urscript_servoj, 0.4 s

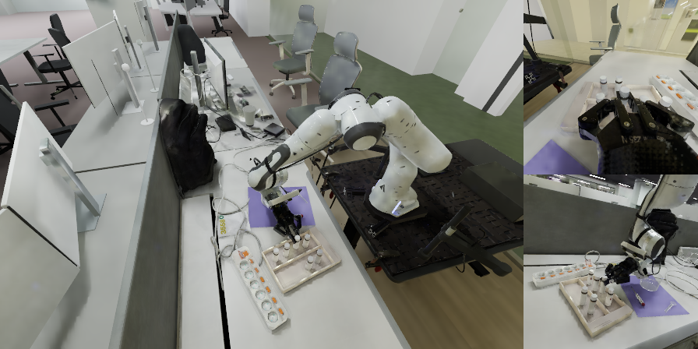R joints 1 50 -18 -106 66 86 16, 483 86 89, -23 92 -32, 97 25 0, 22. Camera 746 550 931, -18 -71 -68, -97 25 -1
servoj([0.0212, 0.8649, -0.3177, -1.8557, 1.1560, 1.4934, 0.2761])
rq_move(191)

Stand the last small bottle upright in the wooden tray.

servoj([0.0054, 0.9148, -0.3064, -1.8169, 1.1572, 1.4712, 0.2661])
rq_move(255)
